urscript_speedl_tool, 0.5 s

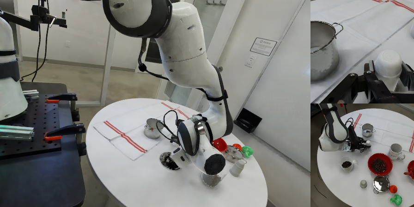R 242 450 639, -5 43 90, 100 0 6, 40. Camera 490, 11 42 90, 97 -26 0

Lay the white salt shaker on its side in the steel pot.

speedl(in_tool([0.059, 0.000, -0.037, 0.00, 0.00, 0.01]), a=5)
rq_move(253)
